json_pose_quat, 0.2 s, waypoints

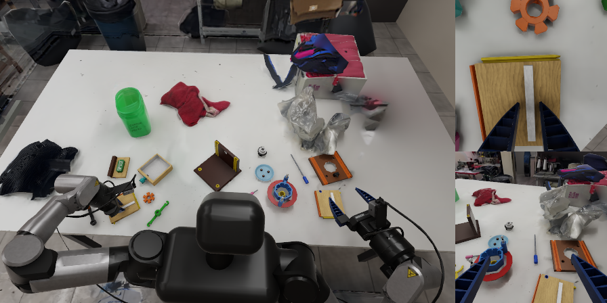R 240 -412 239, 89 37 -26, 38 -92 -1, 102. L 243 439 26, 11 -13 -98, -83 -56 -2, 25. Camera -130 -32 1051, 55 3 -83, 5 -100 0
{"right": {"position": [0.240, -0.412, 0.239], "rotation": [0.121, -0.779, -0.152, -0.596], "gripper": 0.102}, "left": {"position": [0.243, 0.439, 0.026], "rotation": [0.034, 0.879, -0.468, 0.080], "gripper": 0.025}}

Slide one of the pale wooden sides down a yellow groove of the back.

{"left": {"position": [0.243, 0.438, 0.026], "rotation": [0.035, 0.879, -0.468, 0.080], "gripper": 0.000}}
